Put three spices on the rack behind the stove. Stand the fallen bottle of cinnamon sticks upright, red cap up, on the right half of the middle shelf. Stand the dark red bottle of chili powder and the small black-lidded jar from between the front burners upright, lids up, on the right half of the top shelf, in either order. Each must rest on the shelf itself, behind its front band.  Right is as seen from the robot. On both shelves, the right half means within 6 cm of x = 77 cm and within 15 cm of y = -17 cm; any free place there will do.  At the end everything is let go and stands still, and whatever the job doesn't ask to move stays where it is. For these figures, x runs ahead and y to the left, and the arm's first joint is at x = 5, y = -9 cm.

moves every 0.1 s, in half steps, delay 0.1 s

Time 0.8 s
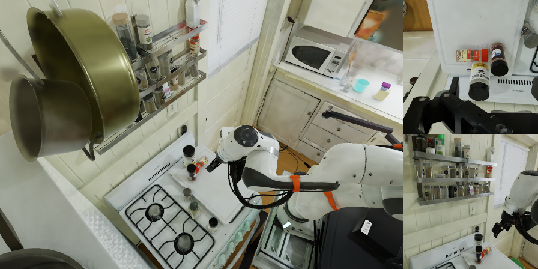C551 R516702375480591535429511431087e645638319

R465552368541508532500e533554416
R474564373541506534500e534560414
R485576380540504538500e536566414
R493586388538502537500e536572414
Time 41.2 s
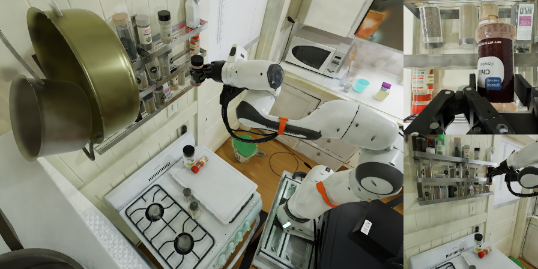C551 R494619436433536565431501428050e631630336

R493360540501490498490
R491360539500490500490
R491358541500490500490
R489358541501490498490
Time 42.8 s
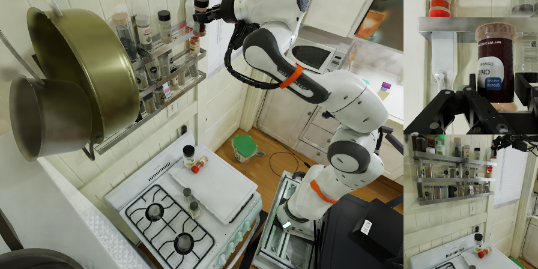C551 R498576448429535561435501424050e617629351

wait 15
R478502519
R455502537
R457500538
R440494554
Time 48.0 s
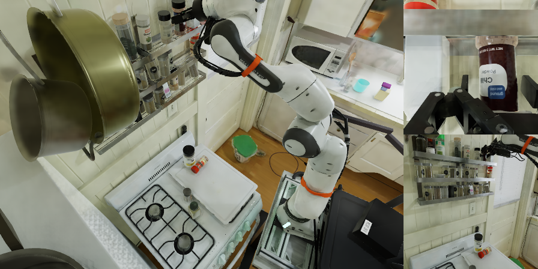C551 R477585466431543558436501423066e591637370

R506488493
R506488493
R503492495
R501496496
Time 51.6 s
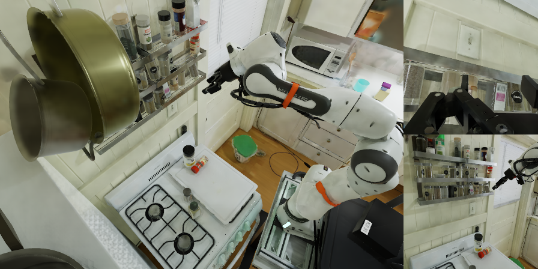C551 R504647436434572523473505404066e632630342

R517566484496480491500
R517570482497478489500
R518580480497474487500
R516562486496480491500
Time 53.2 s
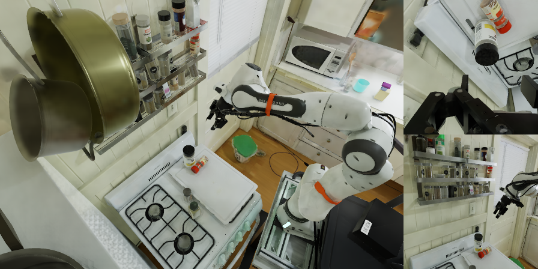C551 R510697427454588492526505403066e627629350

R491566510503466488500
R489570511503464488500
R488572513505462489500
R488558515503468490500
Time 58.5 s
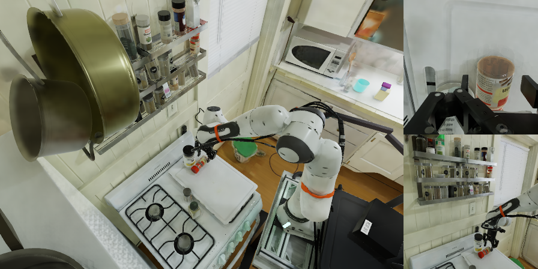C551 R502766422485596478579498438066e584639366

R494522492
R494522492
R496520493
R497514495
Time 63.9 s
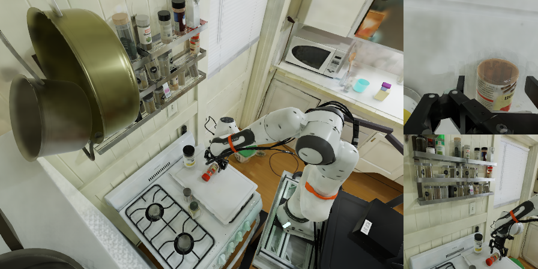C551 R516770408484597479580500439074e597633361

hold
hold
hold
hold
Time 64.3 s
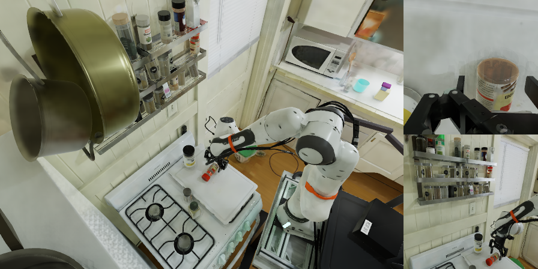C551 R516770408484597479579500439074e597633361

R500500500508500492500
R499502498516500486500
R493500494529500479500
R491500489534500474500
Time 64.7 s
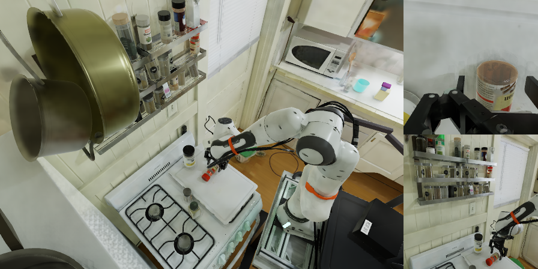C551 R517770409489598484579499439074e597633360

R491500487539500471500
R491500487539500471500
R492500492539502471500
R493500494539502469500
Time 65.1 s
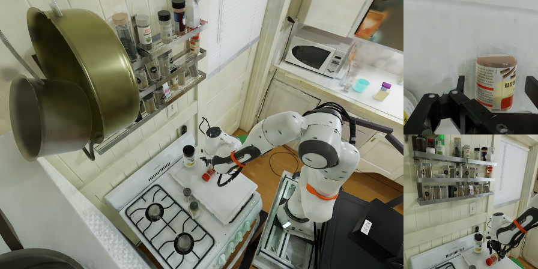C551 R516770407504600505579500439074e596633357

R494500498540502465500
R491502502541504463500
R487506503541504463500
R485508502541504461500
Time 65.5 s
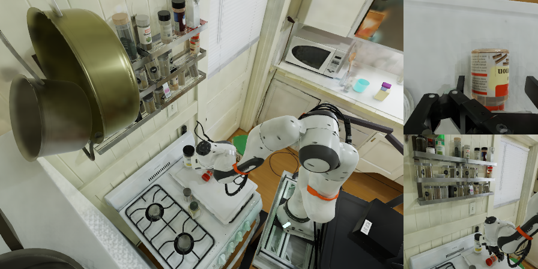C551 R516769405518595526579502439074e593634355

R482510504537502464500
R482510504531502469500
R486510507521502477500e440530500
R489510509512504485500e457522507
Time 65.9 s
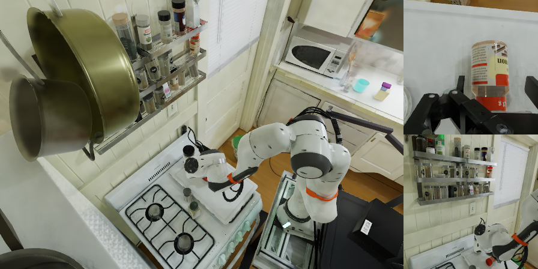C551 R515768404530586542580501439074e585636352

R493508511507504489500
R497506512502504492500
R500506508502502492500
R501506504500502494500
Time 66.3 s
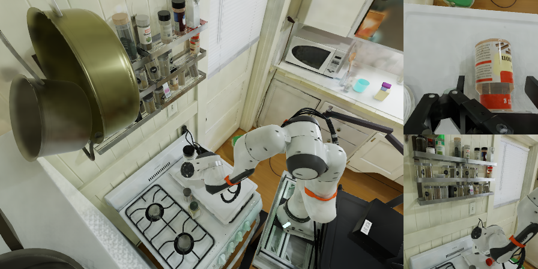C551 R514769405533583545579502439074e582638352

R498508501
R498508501
R498506501
hold
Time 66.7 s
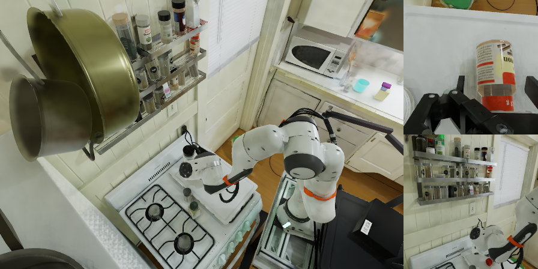C551 R514769405535582545579500438074e581639353

hold
R501498496
R503498497
R503498497
R503498497
R503498497
R503498497
R503498497
R503498497
R503498497
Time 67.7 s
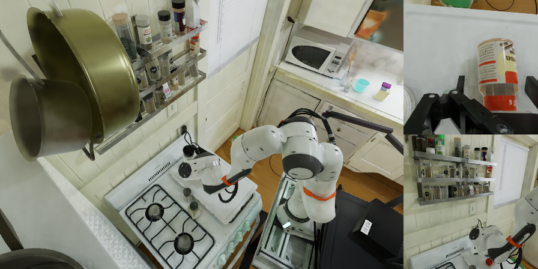C551 R513770405536582545578500438074e580639353

R502496499
R502496499
R502498499
hold
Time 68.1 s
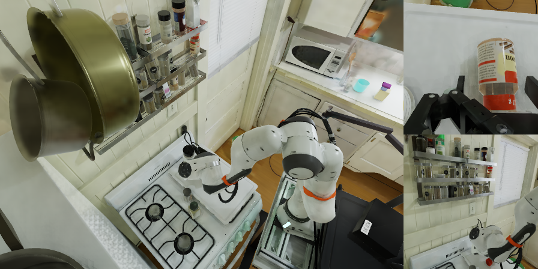C551 R513770405535582544579500438074e580639353

R504500499
R504500499
hold
hold
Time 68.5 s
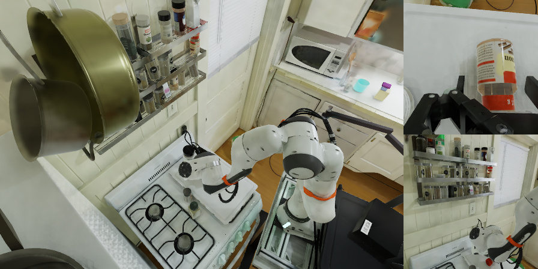C551 R514770405536582544579499438074e580639353

R500500500500500500460
R500500500500500500460
R499500502500500500460
R499500502500500500460
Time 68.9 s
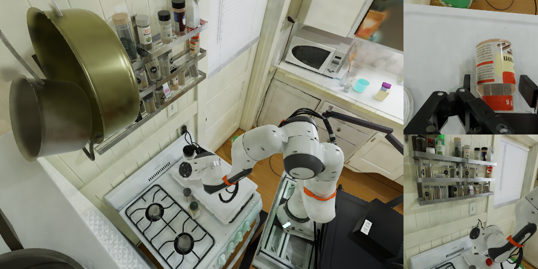C551 R514770405536582544579499438057e580639353

R499500502500500500460
R499500502500500500460
R499500502500500500460
R499500502500500500460
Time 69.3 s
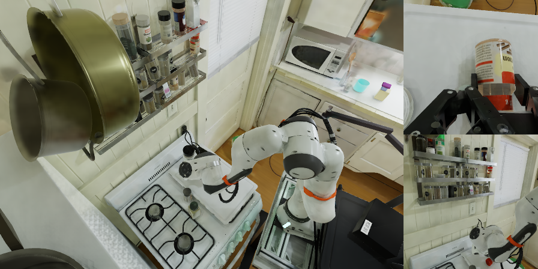C551 R514770405536582544579499438046e581639353

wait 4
R502466501
R505432503
R506388508501502504490
R507354512499502510490
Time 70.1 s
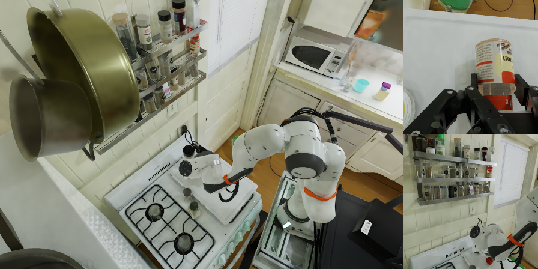C551 R514766406536582544579499438046e584637353

R504338518498506522490
R504332524497510532490
R503350528497514543490
R504370530496516546490
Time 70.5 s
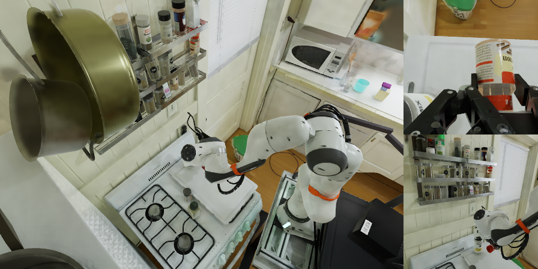C551 R513743409528586543576507435046e598632352

R502392530495516550490
R497406528494516554490
R490414528495518557490
R488414528495518557490e593500478
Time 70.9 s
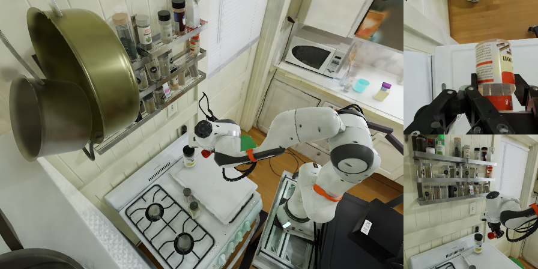C551 R514725414511592538567522429046e616629351

R486412527497520557490e586502474
R486410529497522557490
R484408527497522557490
R484408527497522557490
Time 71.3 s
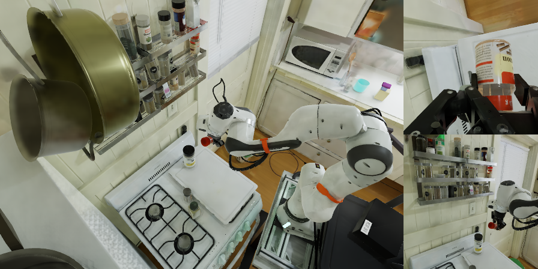C551 R512711419489593535553536423046e628629349

R484408527497522557490
R486408529497522557490
R485408531495522557490
R485408531495522557490
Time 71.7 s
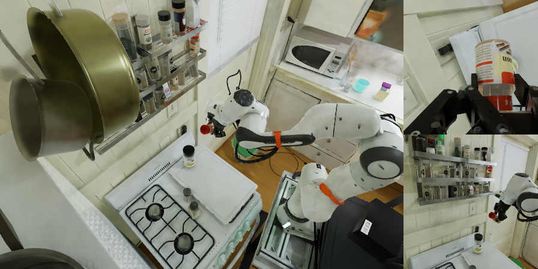C551 R511697424468588535534546418046e638631347

R485408531496522555490
R485408531496522555490
R485406531494522554490
R485406533493522556490
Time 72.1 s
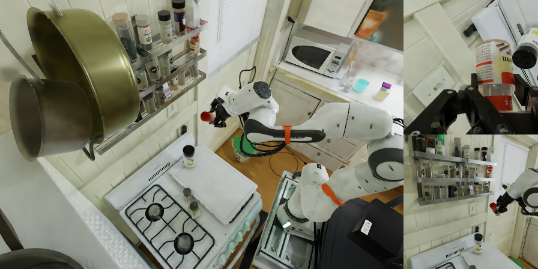C551 R509683429449577537513550414046e645633346

R487406534493522556490
R486406536494522554490
R487406534494522554490
R485404533494522554490
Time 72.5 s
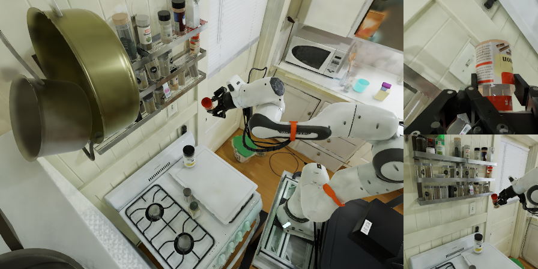C551 R508668434433562541491548413046e649634345

R484402535494522554490
R484402535494522554490
R482398537494520554490
R479396538494520552490
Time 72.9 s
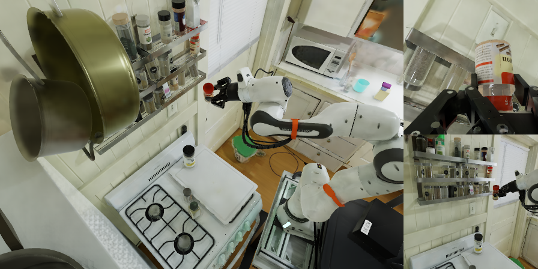C551 R507653438423543546470540413046e650634345

R475392539494520552490
R470384544494522552490
R463372544494522552490
R455364544494522552490
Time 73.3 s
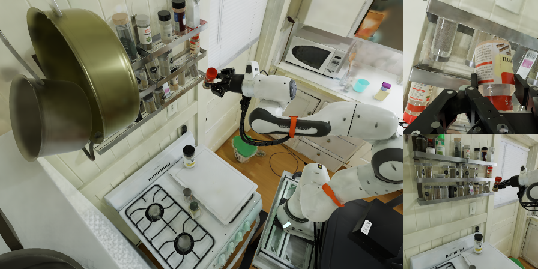C551 R507637443418523553453527416046e647634344

R449356544494520552490
R444350545494520552490
R445364543496518546490
R445380541495516540490
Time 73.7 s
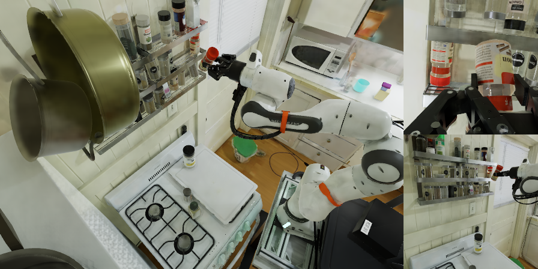C551 R504616447420503560440511420046e638631343

R452424533497510526490
R460458526498506516490
R468482520498502508490
R475492516498500506490
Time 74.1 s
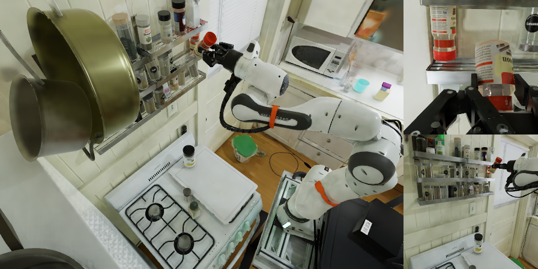C551 R501604450424495564435503424046e629629341

R477496510
R477496508
R479498509
R482498505
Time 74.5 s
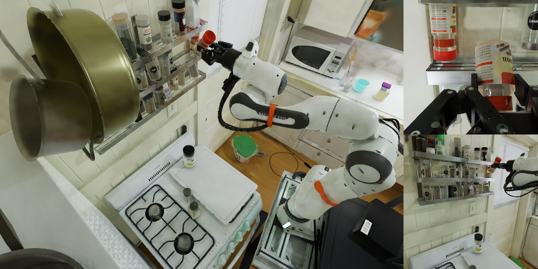C551 R500604451424494565435501424046e627629342

R487498501
R493498496
R499498496
R503498495
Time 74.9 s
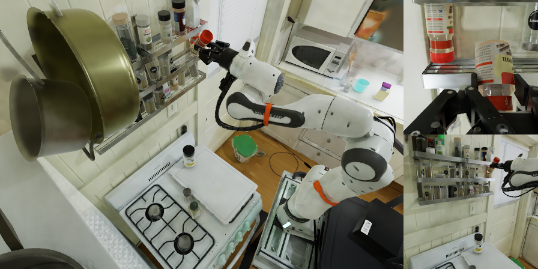C551 R497604452424493564435500424046e625629344

R505500497
R505502497
R507502498
R507502498
R507502498
R505504497
R504504499
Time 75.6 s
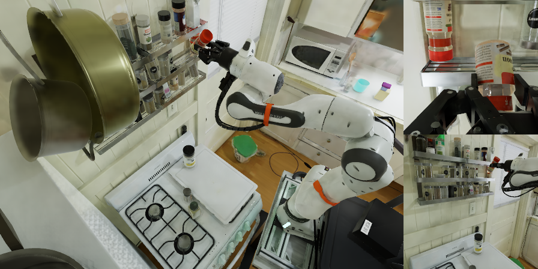C551 R497603452424493564436501424046e625629344

R504506499
R504506499
R504506499
R502504501
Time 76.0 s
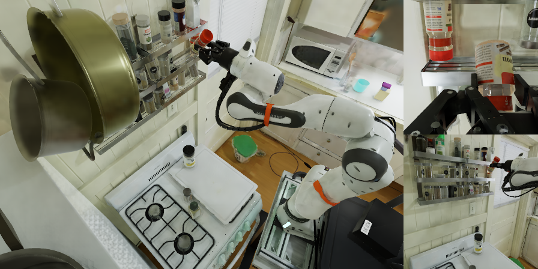C551 R498603452424493564436501424046e625629344

hold
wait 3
R486510513
R472520526498500501490
R459530539
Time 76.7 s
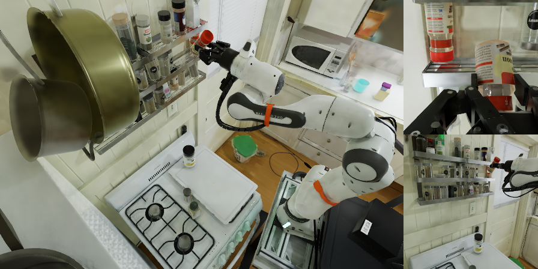C551 R498604452424493564435501424046e625629344

R444534545
R440528546499500504490
R439522543
R444518537500500506490
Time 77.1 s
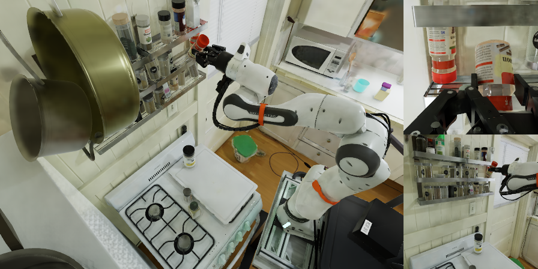C551 R494611457424496565435499424046e621629348

R448514532502500507490
R456514525503498505490
R461522523
R468528518
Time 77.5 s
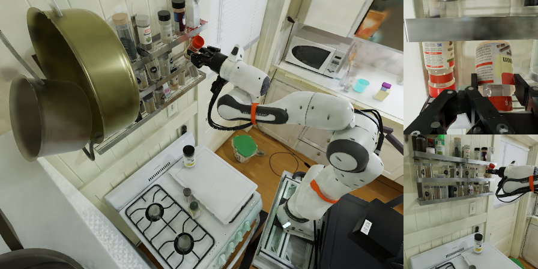C551 R489614461424496565435499424046e616629352

R474524514
R478512506
R481504501
R481504503498500499490
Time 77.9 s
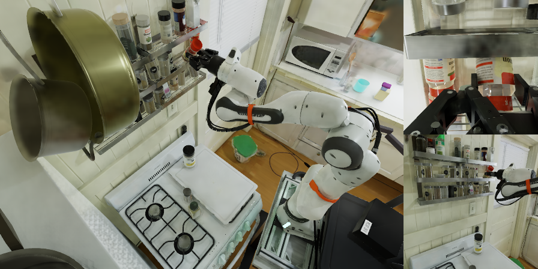C551 R488618462424495565435499424046e614629354

R480504505495500495490
R476504506489500489490
R473504509482500481490
R473504509480500476490
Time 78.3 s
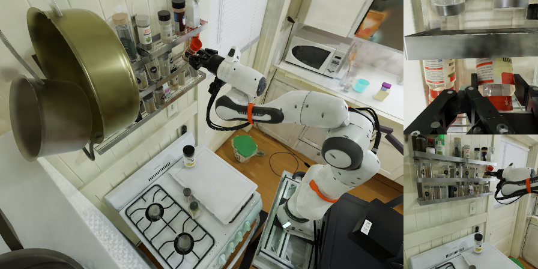C551 R487618463424498565435497424046e614629353

R473506507481498472490
R475506508481498472490
R477506510478498473490
R477508510478498473490
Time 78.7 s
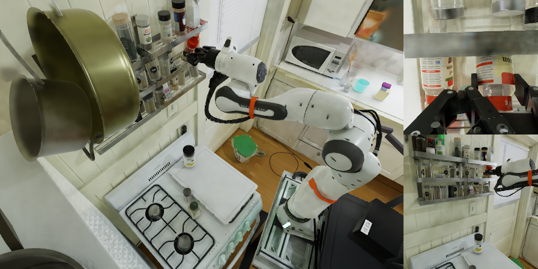C551 R485618464425514564435498424046e614629351

R476508512478498473490
R474508514478500475490
R471508515478500475490
R466508518478500475490
